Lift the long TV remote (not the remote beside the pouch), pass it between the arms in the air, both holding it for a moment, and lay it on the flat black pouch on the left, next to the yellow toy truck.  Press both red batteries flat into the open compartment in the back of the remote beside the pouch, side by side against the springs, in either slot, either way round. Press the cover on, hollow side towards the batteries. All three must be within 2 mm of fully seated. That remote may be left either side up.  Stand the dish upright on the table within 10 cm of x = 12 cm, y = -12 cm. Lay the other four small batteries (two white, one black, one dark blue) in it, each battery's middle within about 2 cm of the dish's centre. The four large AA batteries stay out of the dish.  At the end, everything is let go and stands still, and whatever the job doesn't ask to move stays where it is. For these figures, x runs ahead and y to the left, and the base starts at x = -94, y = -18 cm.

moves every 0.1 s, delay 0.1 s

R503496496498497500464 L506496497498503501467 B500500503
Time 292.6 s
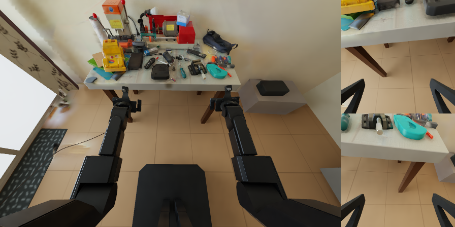C561 R573630348510554583599485498099e579605231 L438633347492556582599515500100e431606231

R508493492496494499464 L512492493497506501467
R518483486494490497479 L521482490497512502480
R525480480492488496500 L524479485495515503500
R522483487497493495500 L514484489497509502500
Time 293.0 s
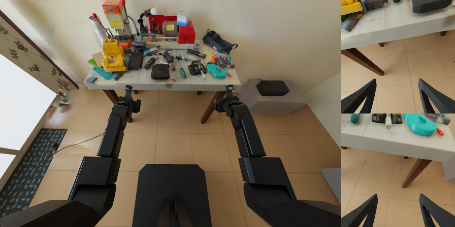C561 R573628344498562579598487512062e585603230 L445630345501561579598516487065e429606230

R518484488497493496500 L516483490498509501500
R512485483492489498500 L524484485494514502500
R517486487495492496500 L516484490497510502500
R523483488496493495500 L516481492498510502500
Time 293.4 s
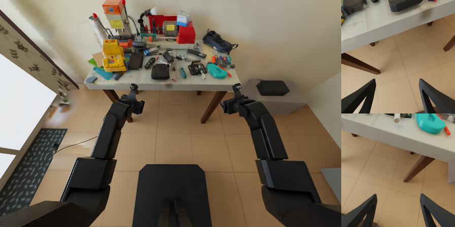C561 R578623339490568572595486527064e596598227 L453625340511567573594517470066e425604230

R516485482492489498500 L523480487495514502500
R516486488496492497500 L517480494499510502500
R522485488496493495500 L516476497499509502500
R516485482492488497500 L523477491495513502500
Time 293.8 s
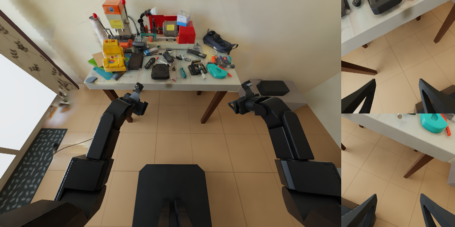C561 R583617334482574565591488540064e607592227 L460621334520573565588517455066e422603232

R516487488495492496500 L518477496500510501500
R521486489495493495500 L516477496500510502500
R515484484493488498500 L522479489495514503500
R517488490496492496500 L518479496499510502500
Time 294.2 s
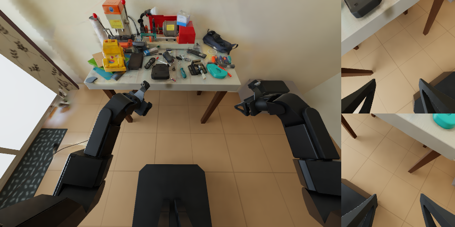C561 R586613327473580553583492555064e616584226 L468615329528579555579514440066e420602236

R522487491495493495500 L517477497499510501500
R517486485491489497500 L522480488495514502500
R517488492495493496500 L517480496499510502500e487489523
R523485493495493495500 L518479496499510501500e484485527
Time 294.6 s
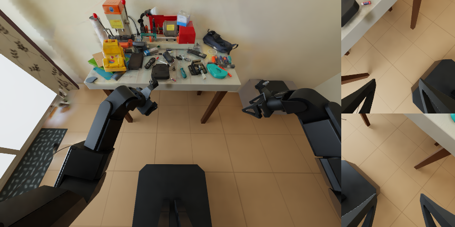C561 R591608321468585541574495567064e625575227 L477609326534583545567511427066e419600244

R517485485492489497500e526460506 L520481488495515504500
R518489492495493496500e523463505 L517482494499510503500
R520490494496496495500 L520479495499510501500e491483529
R510493494496495498500 L524481488495513502500e484474537
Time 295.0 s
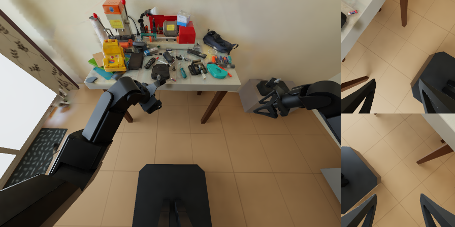C561 R597602316467589531565498576064e633562228 L484603322539586534555507417066e416595254

R507496495497496498500 L515481495499511504500
R510496500e510479503 L510484496499508502500
R508497502e509480503 L513490490497509501500
R507499499 L511488494499509503500e488473528
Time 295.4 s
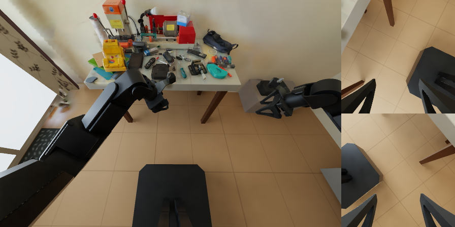C561 R598602314465590526562501579064e635558229 L491598318541588522543503410066e412587265

R503498501 L509488496499506502500e490475525
R503498501 L505491497500506502500
R503498501 L506493495499505501500
R502498501 L506494497499504501500e494482516
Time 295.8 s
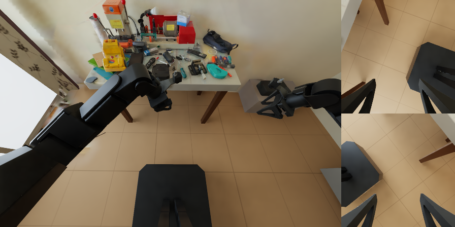C561 R598602314466590526562501579064e637555229 L495595316540590517535502406066e409579274

R502498501e503492502 L508492497499504500500e493477519
Re503492502 L501492500501503502500
R502499500 L503493497499503501500
L504496496499503500500e494481513
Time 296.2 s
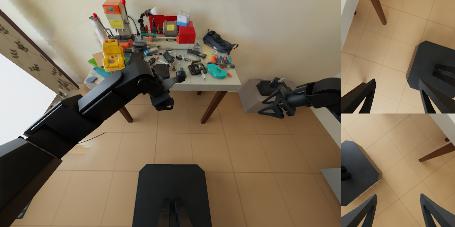C561 R599601314467591526562500579064e637553229 L497593315540591514531501405066e408574279

L504495500e494481512
L495497502501501503500
L498498499
L500497499
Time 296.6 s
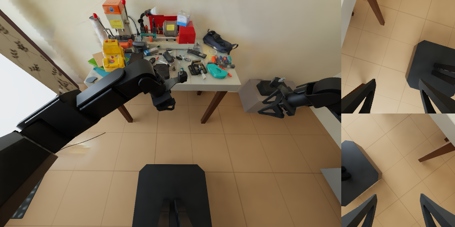C561 R599601314467591526562500579064e637553229 L498593315540591512529500404066e407570282

L500497499
L500497500
L500498501
hold
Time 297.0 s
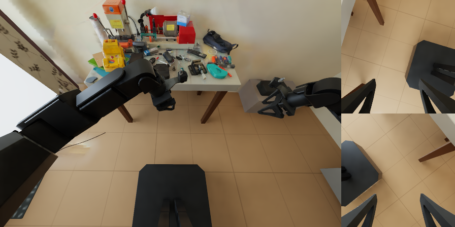C561 R599601314467591526562500579064e637553230 L498592314540591512529500404066e407569282

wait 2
B505500500
B510501501
B515501501
B519501502
B522502502
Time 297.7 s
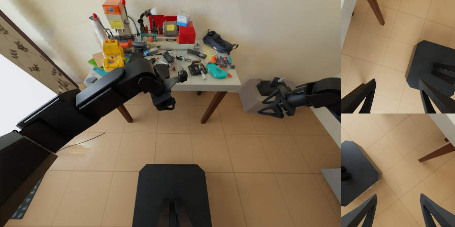C561 R604602316467591526562500579064e642554232 L503593316540591512529500404066e412570284

B522502502
B523502503
B523502503
B523502503
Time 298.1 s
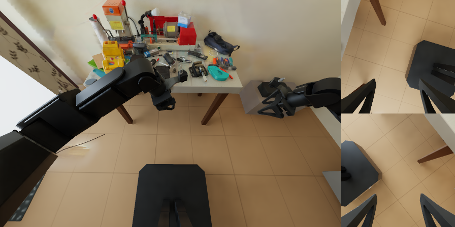C561 R603602314467591526563500578064e641554228 L502593315541591512528500404066e410570283

B523502502
B523502502
B523502502
B523502502
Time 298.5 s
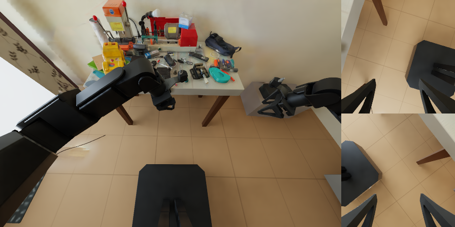C560 R599602317467591526562500578064e637554232 L498593318540591512529500404066e406570285

B523502502
B523502503
B523502503
B523503503
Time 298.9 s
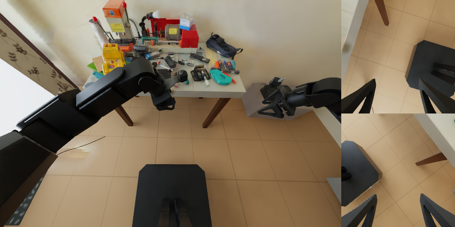C561 R603602316467591526562500578064e641554230 L502593316540591512528500404066e411570284

B523503502
B522503502
B522502502
B522502502
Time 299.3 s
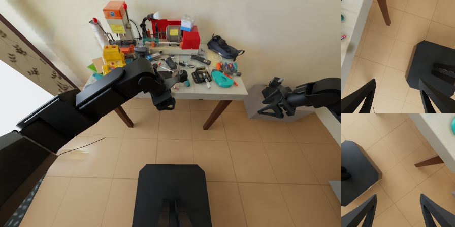C560 R603600316467591526562500579064e642552231 L502591316540591512529500404066e411568284

B523502503
B523502503
B523502503
B523502503
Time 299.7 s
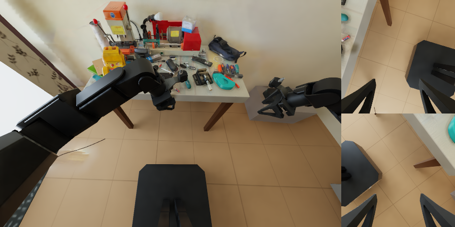C560 R602602316467591526563500578064e639554230 L501593317541591512528500404066e409570286

B523502502
B523502502
B523502502
B523502502
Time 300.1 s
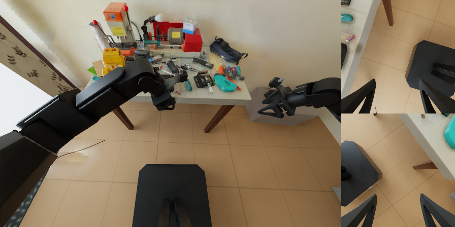C560 R604602315467591526562500579064e642554230 L503593315540591512529500404066e412570283

B523502502
B523502503
B523502503
B523502502
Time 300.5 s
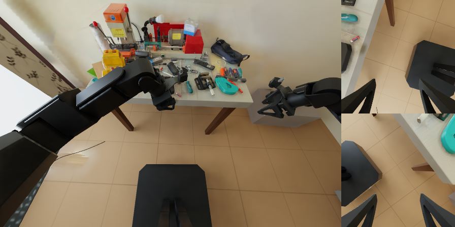C561 R597600318467591526562500579064e635552233 L496591318540591512529500404066e404568286

B523502502
B523502502
B523502503
B523502503
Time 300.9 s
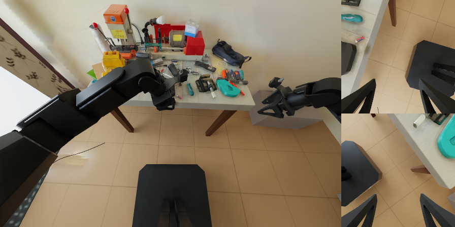C560 R600601321467591526561500579064e639553236 L499592321540591512529500404066e408569288

B523502503
B523503502
B523503502
B522502502
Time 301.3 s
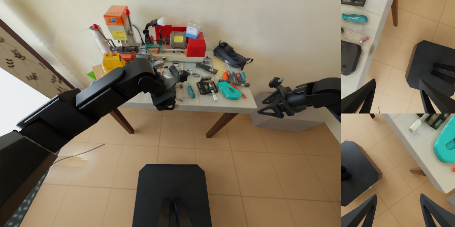C560 R602602315467591526562500578064e639554230 L501593316540591512528500404066e409570285

B522502503
B522502503
B523502502
B523502502
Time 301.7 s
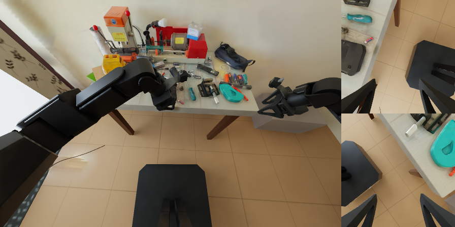C561 R602603315467591526562500578064e640555230 L501594316540591512528500404066e409571284

B523502502
B523502503
B523502503
B523502503
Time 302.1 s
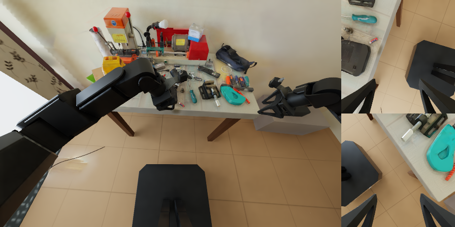C560 R598596318467591526561500579064e637548233 L497587317540591512530500404066e406565284

B523502502
B523502502
B523502502
B523502502
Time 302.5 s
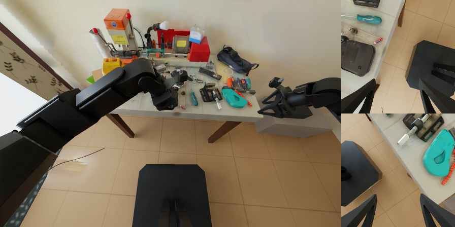C560 R606600313467591526561500579064e645552228 L505591313540591512529500404066e414568280

B523502503
B523502503
B523502502
B523502502
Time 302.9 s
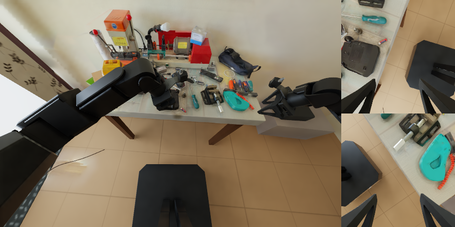C561 R601602317467591526562500579064e640555232 L500594317540591512529500404066e409571284

B523502502
B523502503
B523502503
B523502503
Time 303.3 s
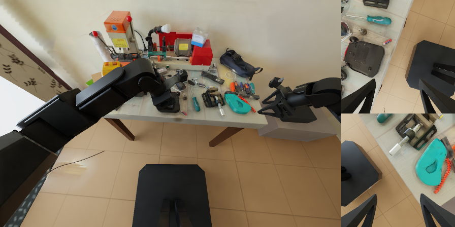C561 R602602312467591526562500578064e641554227 L501593313540591512529500404066e410570281

B523502502
B523502502
B523502502
B523502502
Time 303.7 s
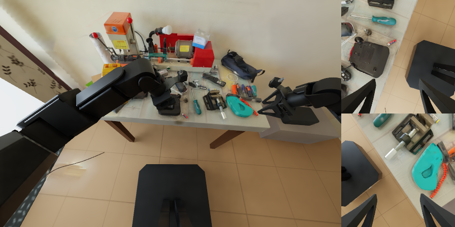C561 R602602316467591526561500579064e641554231 L501593315540591512529500404066e410570283

B523502503
B523502503
B523502502
B523502502
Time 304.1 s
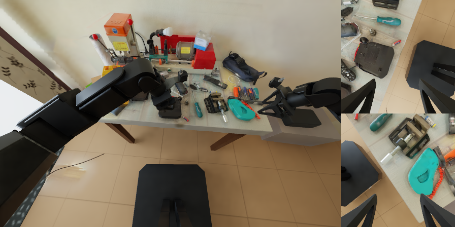C560 R598602312467591526562500579064e637554227 L497593312540591512529500404066e406570280

B522502502
B522502502
B522502503
B523502503
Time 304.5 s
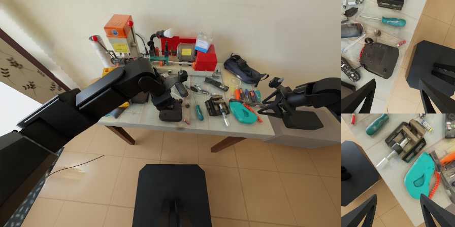C561 R600598312467591526562500578064e638550227 L499589312540591512529500404066e408566280

B523502502
B523502503
B523502502
B523502502
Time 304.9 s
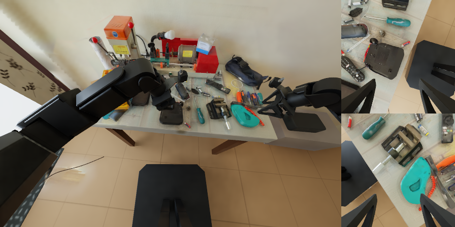C560 R600601315467591526562500578064e638553230 L499593315540591512528500404066e407570283

B523502503
B523502503
B523502502
B523502502
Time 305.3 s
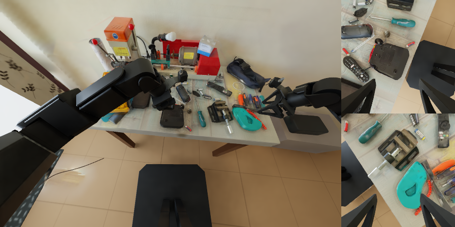C561 R603602318467591526562500578064e641554233 L502593319540591512528500404066e411570287

B523502502
B523502503
B523502503
B523502503
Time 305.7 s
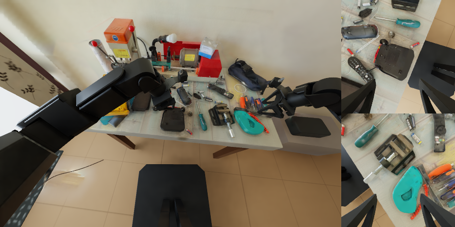C561 R601601319467591526563500578064e639553233 L500592320540591512528500404066e409569288

B523502502
B523502502
B523502502
B523502502
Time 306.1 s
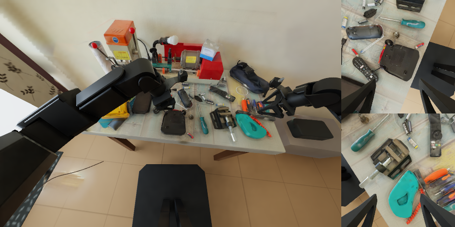C560 R597602317467591526562500579064e635554232 L496593316540591512529500404066e404570284

B523502503
B523502503
B523502502
B523502502
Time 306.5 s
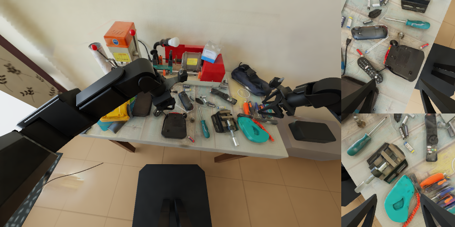C561 R603602311467591526563500578064e640554225 L502593312541591512528500404066e410570280

B523502502
B523502503
B523502503
B523502503
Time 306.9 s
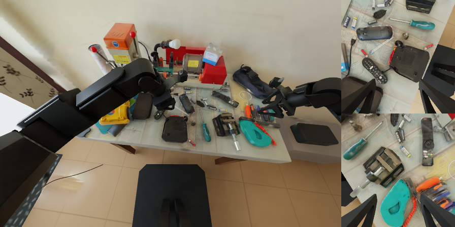C560 R599600319467591526561500579064e638553234 L498592318540591512529500404066e407569286

B523502502
B523501502
B523501502
B523501502
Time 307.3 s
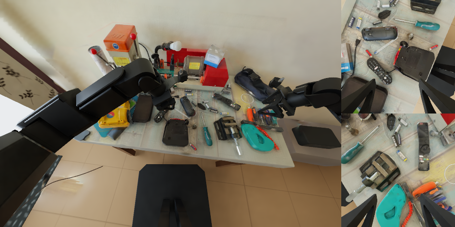C560 R604602319467591526561500579064e644554235 L503593318540591513530500405066e412570285

B523502503
B523502503
B523502503
B523502502
